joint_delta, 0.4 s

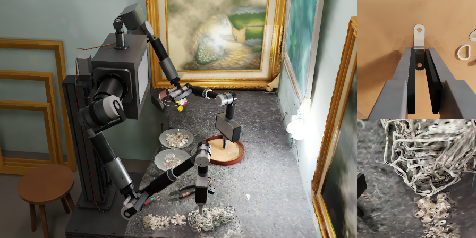R joints 119 -74 -85 -105 16 136 -1, 393 -415 84, -1 0 -100, 0 -100 0, 82. L joints -121 -106 139 -76 -18 108 -90, 493 56 23, -5 -4 -100, 58 -82 0, 7. Camera 422 -1559 1287, -9 82 -56, 99 11 0

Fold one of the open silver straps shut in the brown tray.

L455514439571379482541493
